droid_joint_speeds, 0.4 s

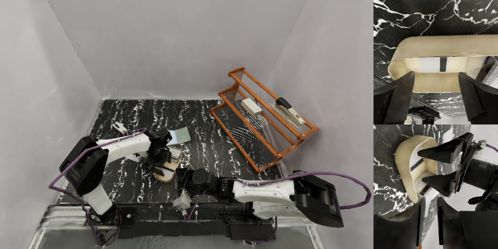R joints 70 69 22 17 2 -88, 155 7 115, 32 80 -50, 19 46 87, 19. L joints -40 100 63 -53 1 -107, 213 81 44, -1 0 -100, 93 -38 -1, 68. Camera -110 -20 812, 62 -2 -79, -1 -100 1

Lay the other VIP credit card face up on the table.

[0.00, 0.00, 0.00, 0.01, 0.00, 0.00, 0.80, 0.01, 0.05, -0.04, 0.09, 0.01, 0.01, 0.26]
